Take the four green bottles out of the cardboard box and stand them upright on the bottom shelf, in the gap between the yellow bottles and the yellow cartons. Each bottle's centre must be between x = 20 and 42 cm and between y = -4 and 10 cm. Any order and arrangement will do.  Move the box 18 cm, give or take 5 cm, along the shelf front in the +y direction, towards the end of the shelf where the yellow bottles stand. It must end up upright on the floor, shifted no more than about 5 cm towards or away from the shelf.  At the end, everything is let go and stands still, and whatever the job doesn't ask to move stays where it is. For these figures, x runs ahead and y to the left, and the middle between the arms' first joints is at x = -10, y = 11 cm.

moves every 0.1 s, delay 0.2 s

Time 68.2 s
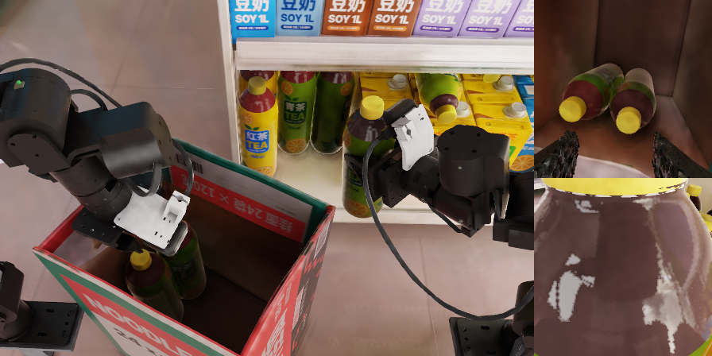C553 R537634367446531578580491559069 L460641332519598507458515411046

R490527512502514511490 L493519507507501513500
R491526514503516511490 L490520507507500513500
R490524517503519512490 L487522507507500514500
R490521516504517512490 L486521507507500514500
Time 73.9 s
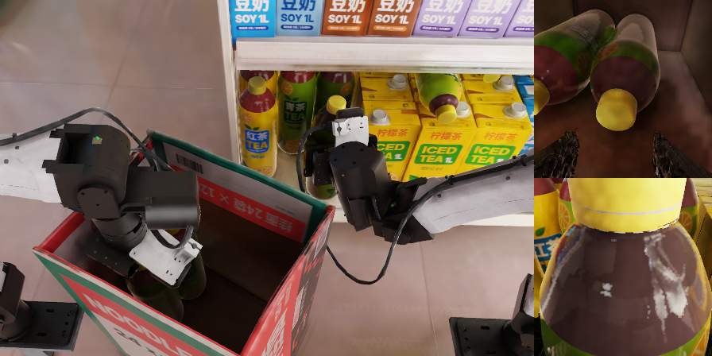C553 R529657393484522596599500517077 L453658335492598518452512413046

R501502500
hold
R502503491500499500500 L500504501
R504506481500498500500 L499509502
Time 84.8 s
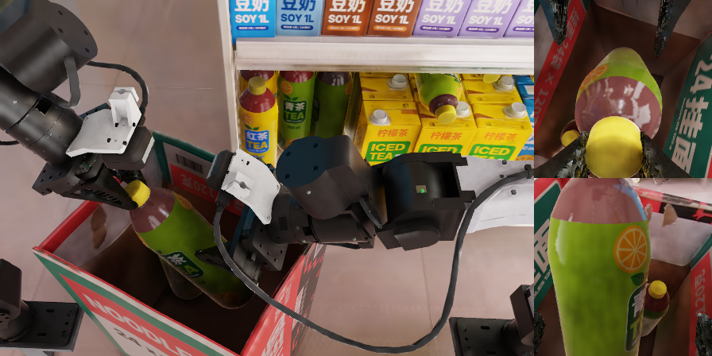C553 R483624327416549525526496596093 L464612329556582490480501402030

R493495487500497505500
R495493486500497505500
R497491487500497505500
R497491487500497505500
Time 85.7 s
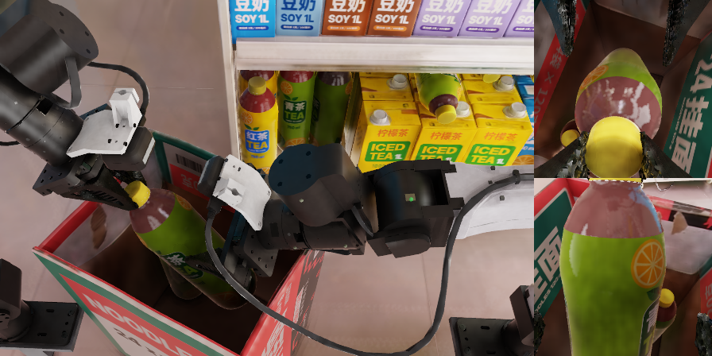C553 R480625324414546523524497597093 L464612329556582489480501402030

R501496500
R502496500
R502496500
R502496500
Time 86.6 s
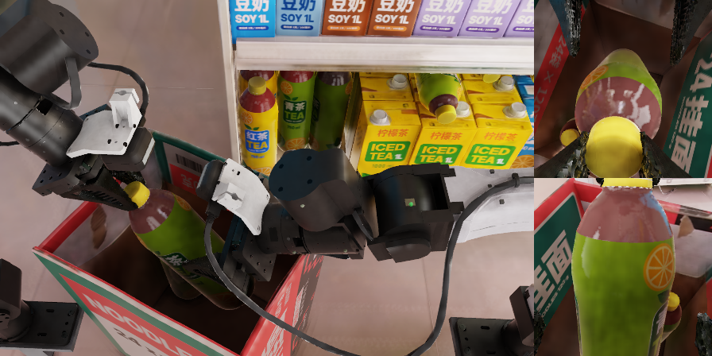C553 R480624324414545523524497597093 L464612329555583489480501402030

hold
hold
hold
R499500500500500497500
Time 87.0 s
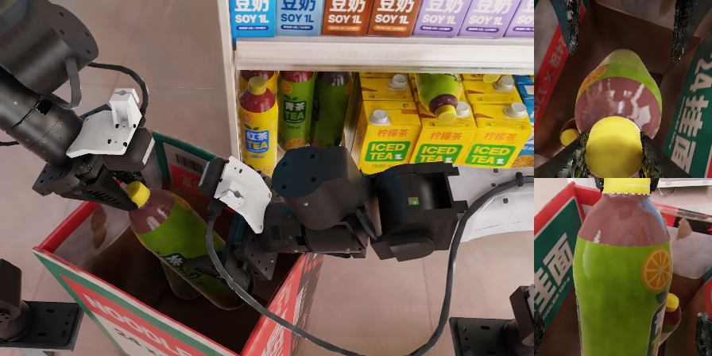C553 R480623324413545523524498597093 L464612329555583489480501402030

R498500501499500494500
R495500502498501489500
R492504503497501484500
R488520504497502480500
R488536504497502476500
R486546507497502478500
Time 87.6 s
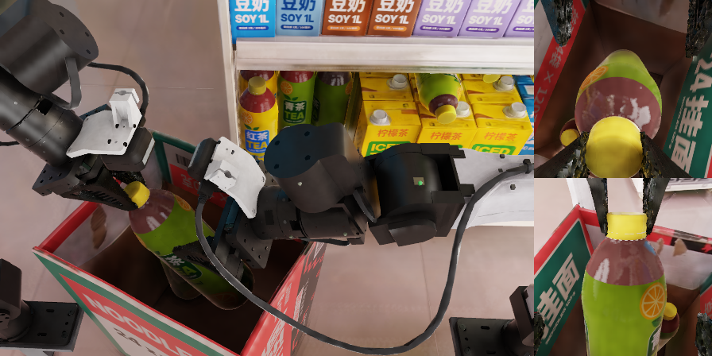C553 R477615324415547522525499597093 L464612329555583489480501402030

R483548509498502481500
R485544510499502485500
R486537510499501488500
R492527508499501491500
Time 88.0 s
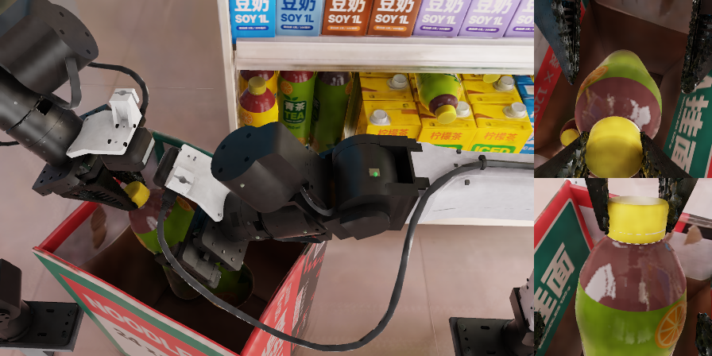C553 R471624325423559523526497597093 L464612329555583489480501402030

R495519507499501494500
R498516505499500495500
R498515505499500495500
R498515505499500495500
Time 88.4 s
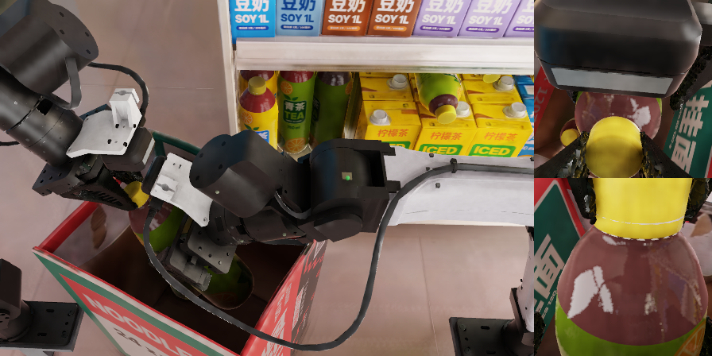C553 R470627325425562523526496596093 L464612329555583489480501402030

R498515505499500495486
R498514504499500495486
R499512501499500496492
R500507499
R500502498
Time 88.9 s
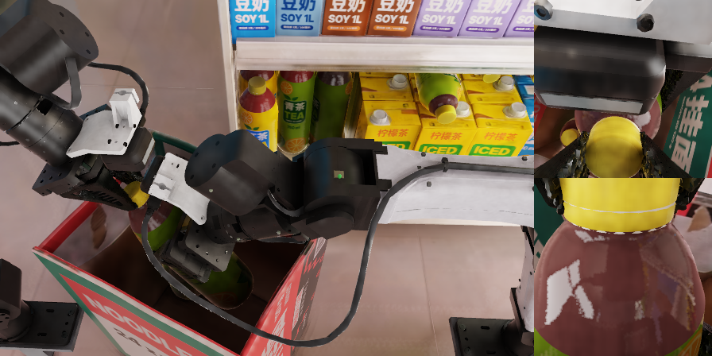C553 R469630327427565524528496596080 L464612329555583489480501402030

hold
R499499499500500500460
R499499499500500500460
R499499499500500500460
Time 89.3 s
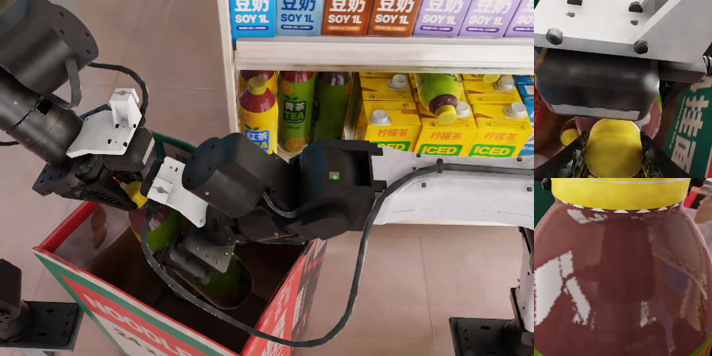C553 R469631327428565523527496596068 L464612329555583490480501402030

R499499500500500501460
R499499500500500501460
R498490500500500504490 L499498500
R496480500501500507490 L498496500
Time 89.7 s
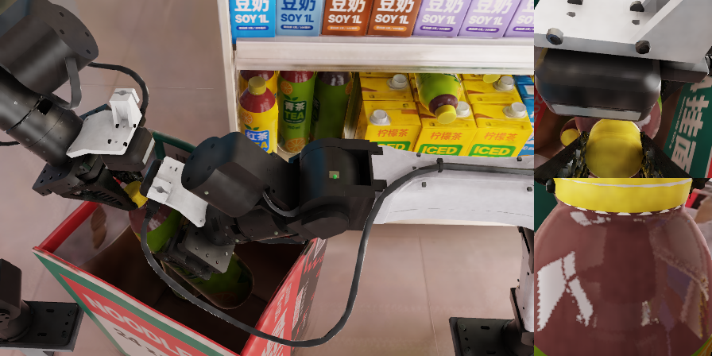C553 R469631327428566523527496596068 L464612329555583490480501402030

R495472500501500510490 L496492500500500500522
R494464501501500513490 L494489500500500500522
R497452501500501515490 L487487502500498496520
R497435502499502521490 L473502504498495500500
R500416503498503526490 L461513507497492501500
R498415503499503526490 L468520505496494506500
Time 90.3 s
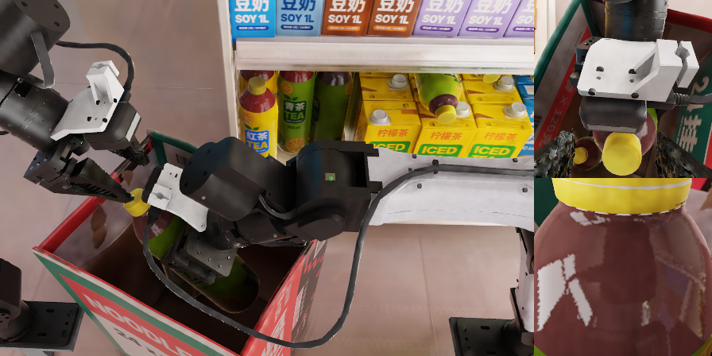C553 R471634326432570522527496596068 L464602329569572492482506402051

R498415503500502526490 L480525502496497510500
R498416503501502526490 L492529500495500514500
R497418503501502526490 L495533501495500516500
R497418503501501526490 L495534502495499517500
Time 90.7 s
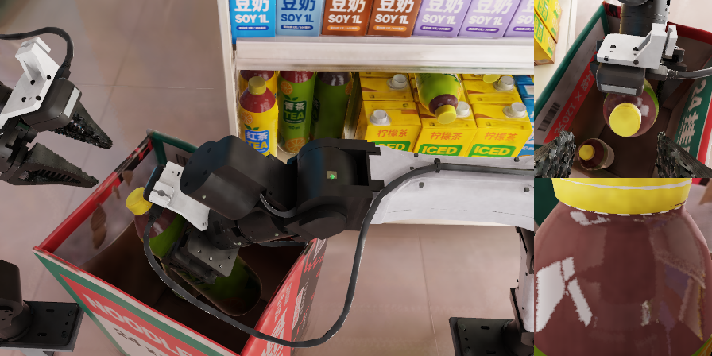C553 R471633326432570522528498596068 L457598330576565495487508401051

R497418503502501526490 L494535503495499517500
R498421503502501525490 L492530502495499515500
R498428503502501523490 L489524500496499513500
R502425504500502523490 L477514500496496505500
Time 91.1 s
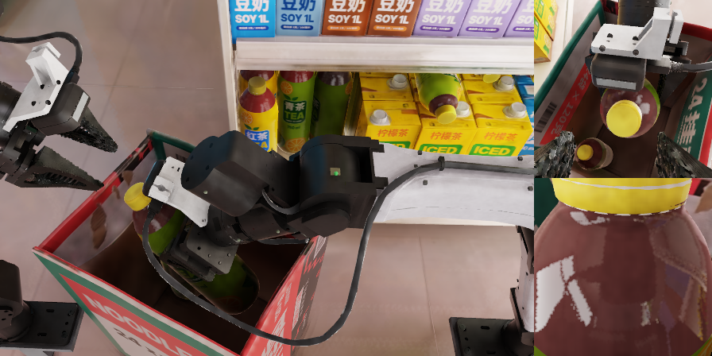C553 R471630326430568522528499596068 L458601331574567494486507401051

R499440504500502520490 L475508499497496502500
R501446505499503517490 L471499499498495496500
R503453505499504514490 L472493496499497492500
R503460505499504512490 L476495496498497492500
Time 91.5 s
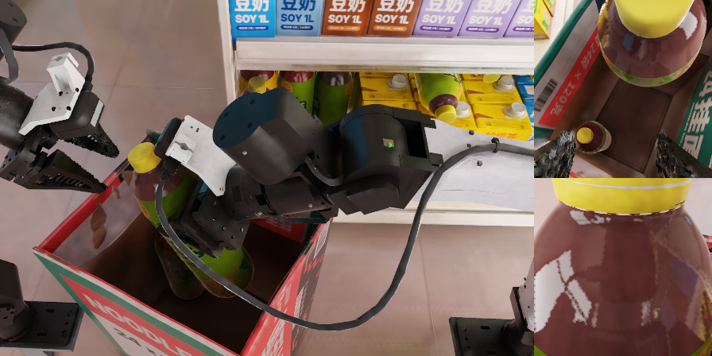C553 R474610326419555522529503596068 L454606334571571497492504400051

R508459505499505511490 L481495494498499493500
R513456505499506510490 L487495493498501493500
R513458505499506509490 L490497493498501495500
R516457506500506509490 L494500493499503498500
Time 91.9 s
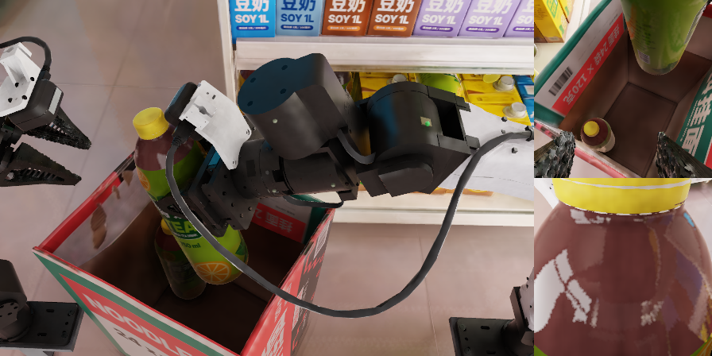C553 R476599327416548524531507595068 L448604336576565502499504400051

R519458506501506509490 L499502492500504501500
R518464506502507507490 L500504493500504502500
R521465510503507507490 L501506494501503504500
R523466514504508507490 L500508497502502505500
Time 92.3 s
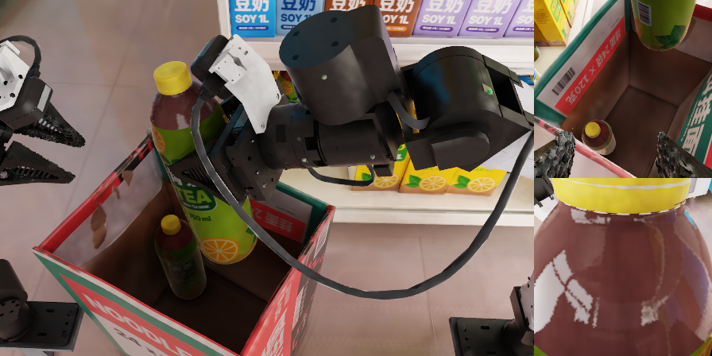C553 R483586328414542529535508593068 L447604335577564501497504400051

R525468517504508507490 L501509499503502507500
R517475514504507506490 L500509502502500506500
R518479520506507505490 L502510503503500507500
R520484525507508504490 L502511503504500508500
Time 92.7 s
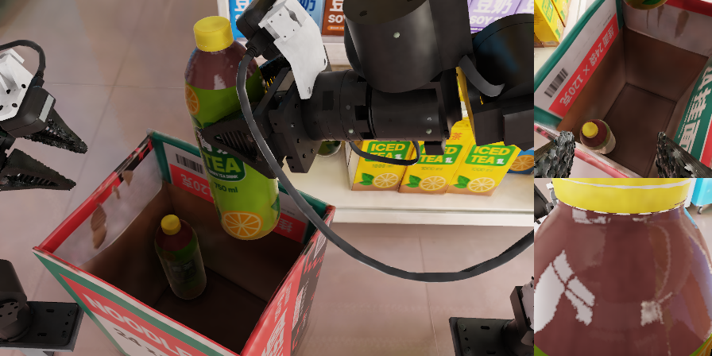C553 R492576331414537535540508591068 L448605334575566499493507400051

R523487530509508503490 L503513502505501509500
R516493526508507501490 L502511503504500508500
R513501527509507500490 L502511505504499508500
R510508528509506499490 L502512505505499509500
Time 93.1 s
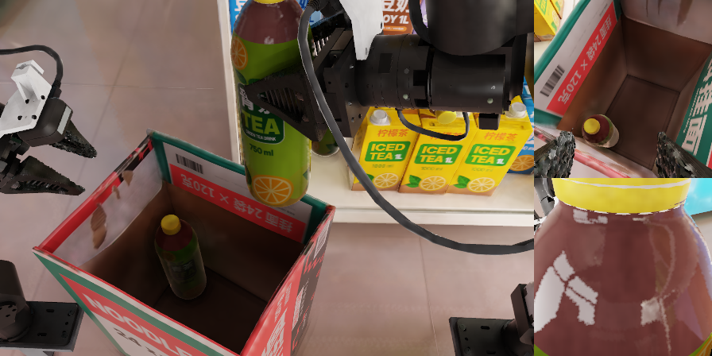C553 R504569338415531542546506588068 L450608334571571500490510401051

R511515531510506498490 L503513504506500510500
R502508526509505500490 L501511504505500508500
R501506524509504503490 L501511505505499508500
R500507524509503505490 L501512505505500509500
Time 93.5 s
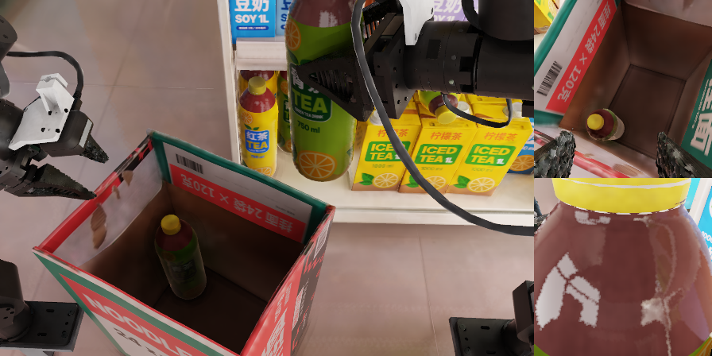C553 R514572345420534550552499585068 L452611335566575501487513402051

R505515529509505504490 L502513504506501510500
R499511524508503504490 L500511504505500509500
R494513520507502506490 L499511504505500509496
R491517518507501507490 L499511504506501509500
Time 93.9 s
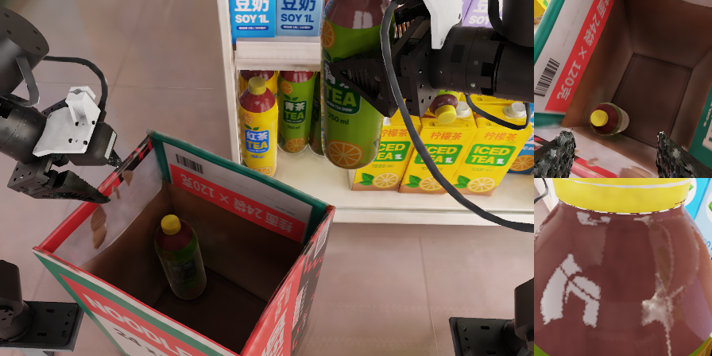C553 R523577352425533557559495581068 L455615336560580503485515402051

R494526521507503507490 L500513504506501511500
R491520518506502505490 L498511503505501509500
R490519517506502506490 L497512504505501510500
R489519516506502508490 L496512504506501510500
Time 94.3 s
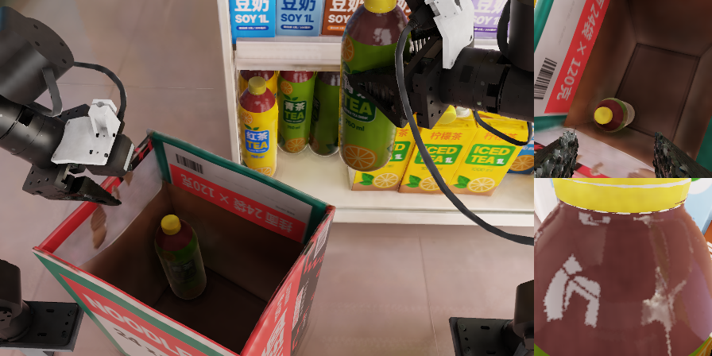C553 R531588356429533562563493577068 L458619337553584506481519404047

R492528517506503508490 L498515503506502512500
R490522515505502507490 L497513503505501511500
R489523515505503507490 L496513504506501511500
R489523516505504508490 L495513504506501511500
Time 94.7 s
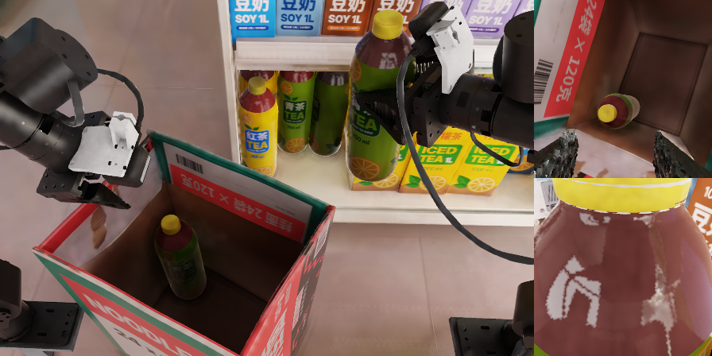C553 R534598359432532565567493574068 L460622338548587509477522405047

R492529517505505509490 L496515504507501512500
R492523516505505507490 L495513503505501511500
R492523517505507508490 L495515504506501512500
R491524517505508509490 L494516505506501512500
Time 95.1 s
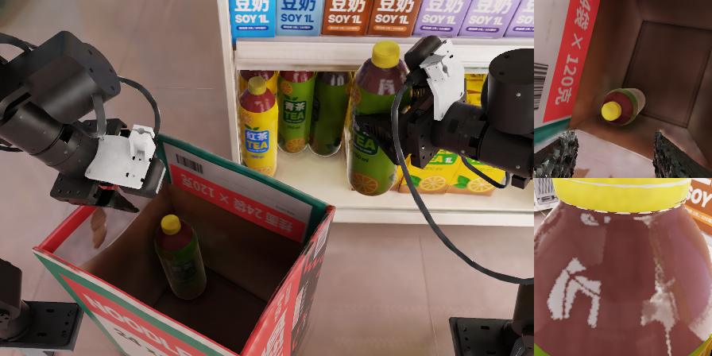C553 R536607361433532567569492572068 L461625339543589512474525407047

R493530518505510510490 L495518505506502514500
R493523516504508509490 L494515504505501512500
R492524515504509509490 L494516504506501512500
R490524515504510510490 L493517504506502512500
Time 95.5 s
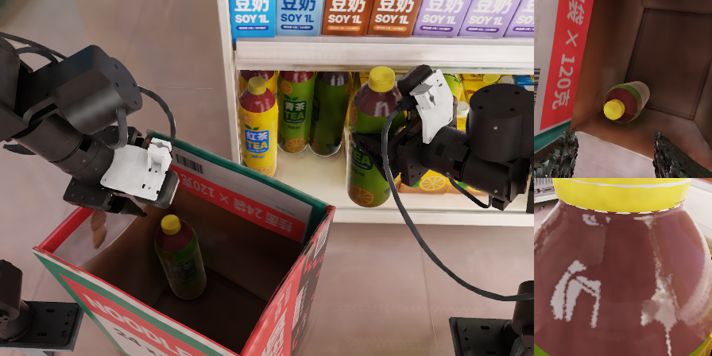C553 R537619363437532571573492568068 L463628339537592514471526408047

R490530515504512510490 L494520505507502514500
R491525513504510509490 L494517506506501512500
R487529513503511508490 L494517506506501512500
R484533514503513508490 L494518507506502512500
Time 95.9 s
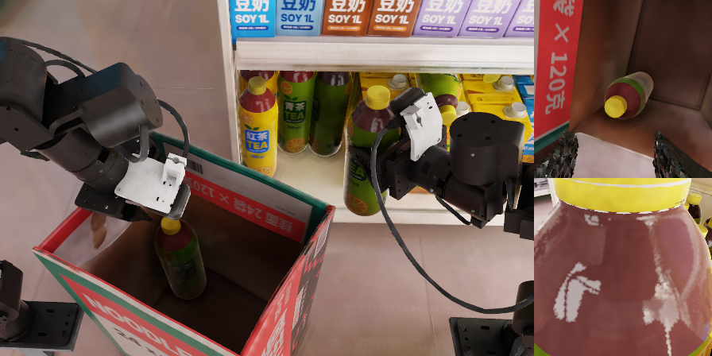C553 R538630366443530577579493561068 L464634340529594518466527410047

R482541515502515507490 L495520508507503513500
R486535511502513506490 L496517507506502511500
R487534514502515506490 L497520508507502511500
R486533516503518507490 L497523510508503512500
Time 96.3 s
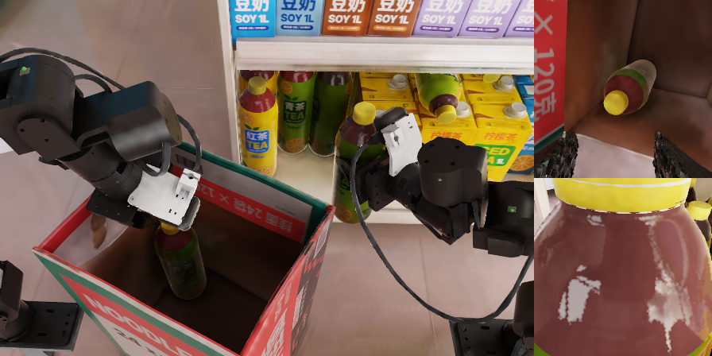C553 R534641369451530581584494553068 L464639342521596521462527412047

R487530516504517508490 L497523510507503512500
R492528521503517506490 L496527512507503512500
R498521528504517506490 L495529514507503511500
R501516535504519505490 L493530515506502511500
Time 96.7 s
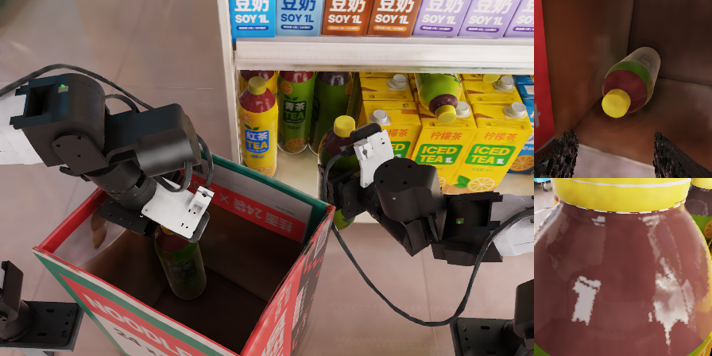C553 R529650372460530587590495543068 L465646344513596524457528414047

R501512540504519505490 L494528515506502510500
R502504531504516505490 L495517513505501507500
R501500528505513505490 L494511512505501506500
R501501526504512504490 L494508510504500505500
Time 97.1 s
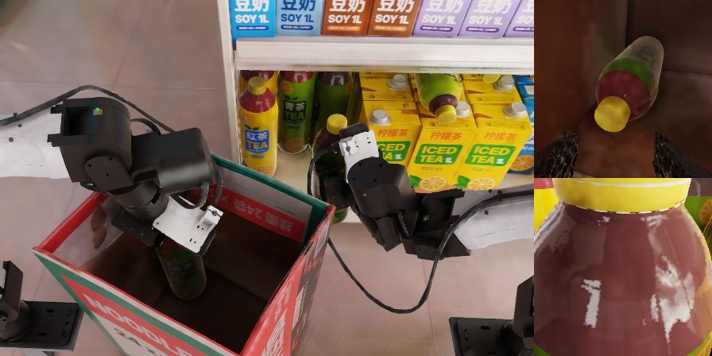C553 R529655382472529591595495531068 L464656346507596527452527416047

R501505527503511503490 L492510509503500506500
R503508522503510501490 L491509508503499506500
R503512517503509501490 L491506506503499506500
R502513514502508500490 L491503505503499505500
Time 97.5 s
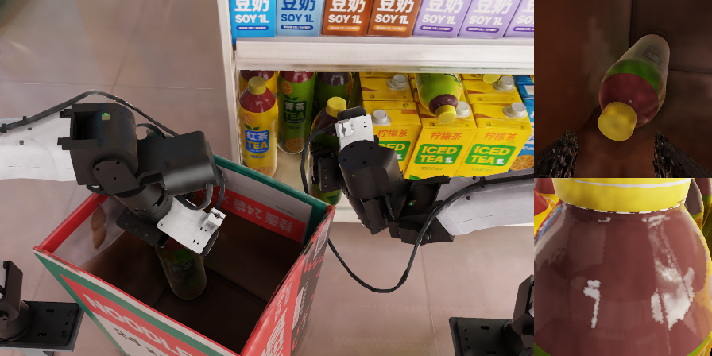C553 R529652387476527593597498525068 L465657348507596528451527417047

R501514514502507500490 L491502505502499505500
R502512513502507501490 L490502504502499506500
R503514511503506501490 L490502504502499506500
R502517508503506501490 L491502503502499505500
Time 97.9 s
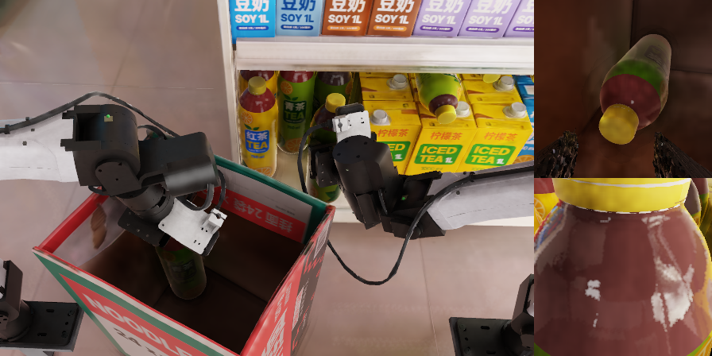C553 R529654391479527594598498522068 L465658349507596528451528417047

R502519506503505501490 L492501502501500504500
R503518505502505500490 L493501501501500504500
R505516504502505500490 L494501500500500503500
R506515504502505499490 L495501499
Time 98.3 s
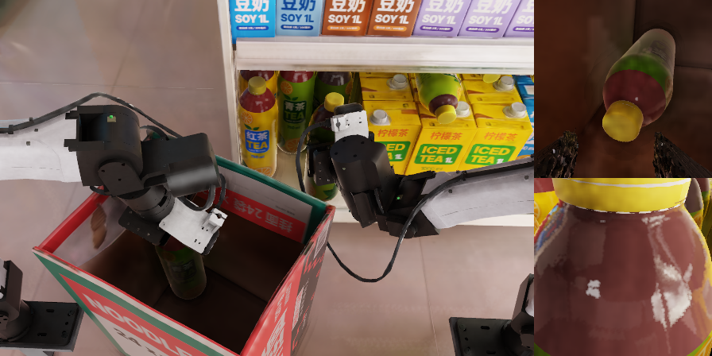C553 R528655392480526594598499521068 L464658350505595530451529418047

R506515504502505499490 L497500499
R506515504502505499490
R506516504501505499490
R506515503501504499490
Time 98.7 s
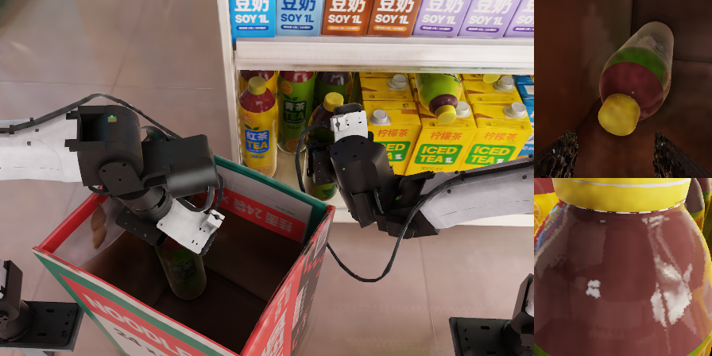C553 R528655392480525595598499521068 L463658350503595530451528418047

R506511501501503499490
R505506500
R504503500
R502503500
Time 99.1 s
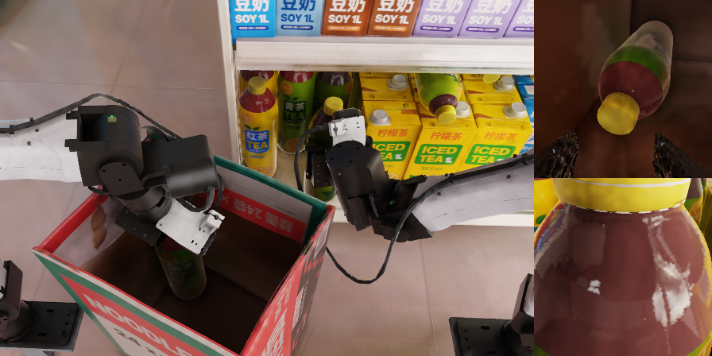C553 R529658393483525595598498518068 L463658350503595530450528418047

R501503499
R500503499
R500503499
R499503499
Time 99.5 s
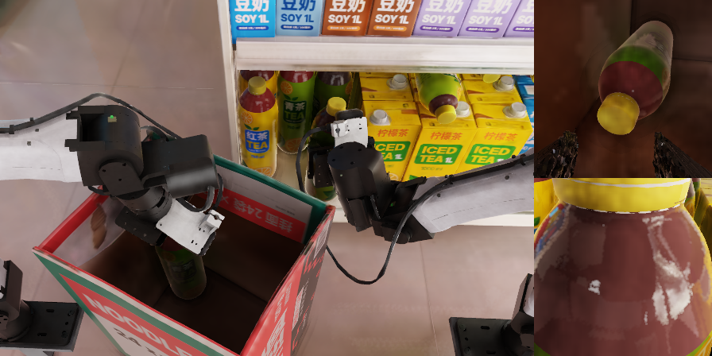C553 R530658393484524596599499517068 L463658350502595530450528418047

R499503499
R499502499
R499503499
R500502499
R500502499
R499502499
R500502499499500499514 L499505502499499501500
R500501499499500499509 L498511505499499502500
R500500499499500499508 L498515508499499503500
R500507498497498495500 L500518508
R503515487495496493500 L504519508
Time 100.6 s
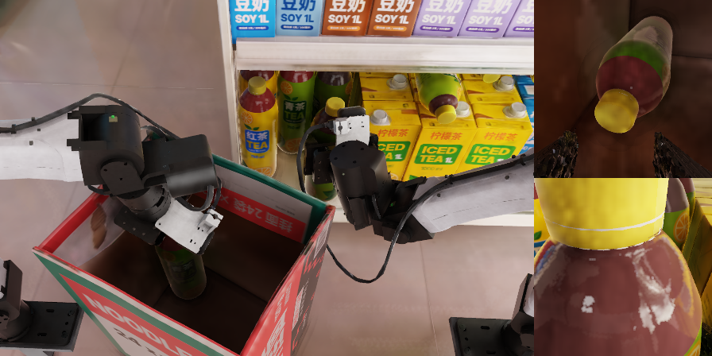C553 R529655394485519597599503515077 L460660351499595530451526417047

R505519477495495493500 L506520507500500500500
R508532470494493492500 L508518507
R510548465493492490500 L510517507
R509549472493493490500 L509513505
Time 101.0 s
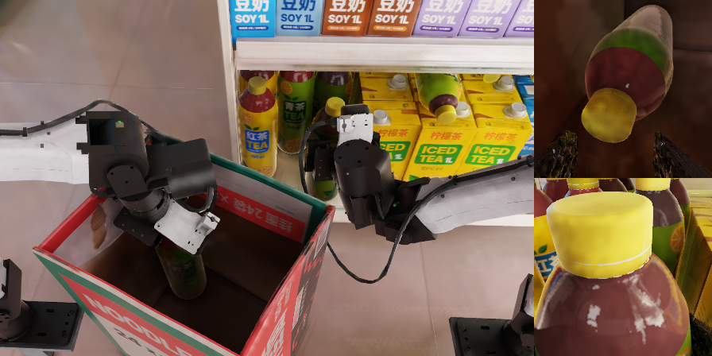C553 R530653392483517597599505516077 L459665353497596529451524416047

R508553479493494491500 L509509504
R506557484493495492500 L509506503
R506565485493494490500 L508505502
R505571485492494489500 L506505502
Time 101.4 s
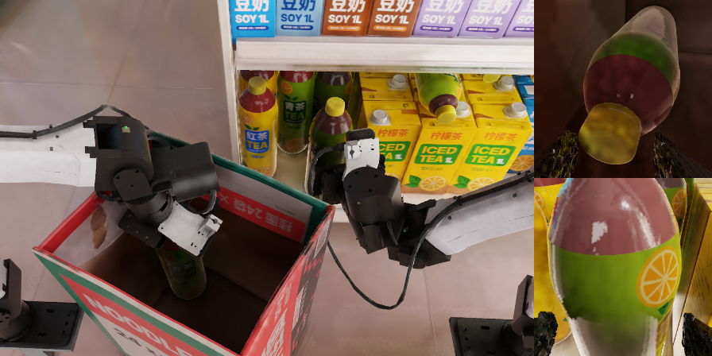C553 R531660385479518596598506521077 L460668354498596529451524416047

R504569487492494490500 L506505501
R502559488493494491500 L505504501
R502555489493494492479 L503502501
R502551488493494492479 L502501500
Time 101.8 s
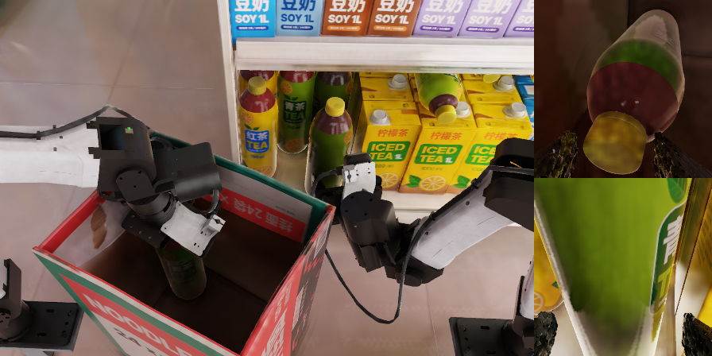C553 R532676383478521595598503521077 L461669354498596530451525416047

R502544489493494492478
R504538488492494491488
R504531489493494490494
R504531489492494489500
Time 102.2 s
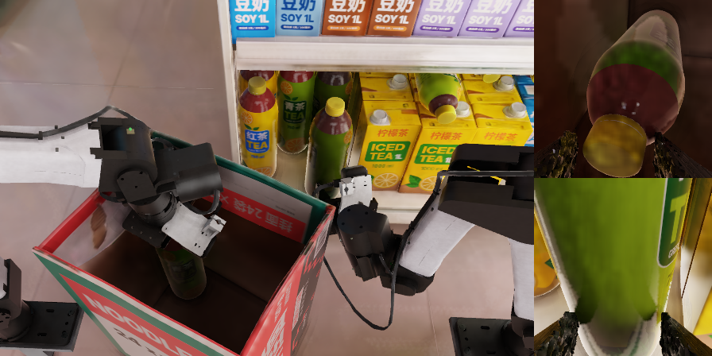C553 R532681383478520595597506522046 L461669354498596530451525416047

R504533488492494488500
R505534488492494487500
R505532490492495488500 L501500500500500500471
R505526493494496489500 L501500500500500500471
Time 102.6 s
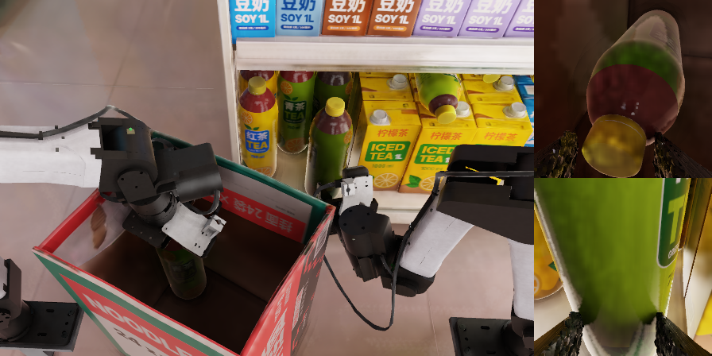C553 R532682382476521595597506524046 L461669354498596530451525416047

R504519496495498491500 L501501501500500499481
R504514497497499492500 L503501503501500498482
R504510498498500494500 L503501503501500499482
R503506499499501496500 L503501503501500499482
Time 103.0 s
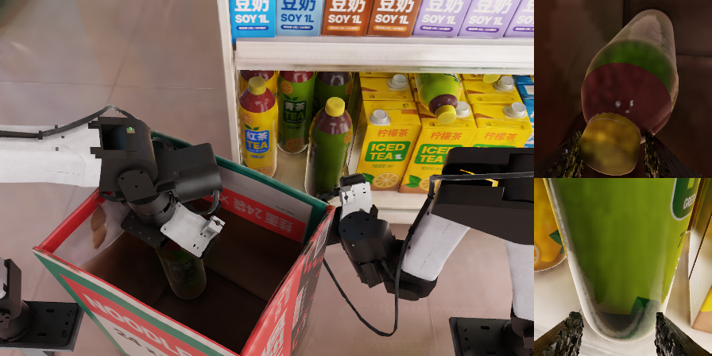C553 R532687380474526593596502527046 L460669353497596528450523416037

R500503505499503498500 L503501503
R497501511500505499500 L503501503
R497498518501508500500 L503501503
R496495523502511502500 L503501503
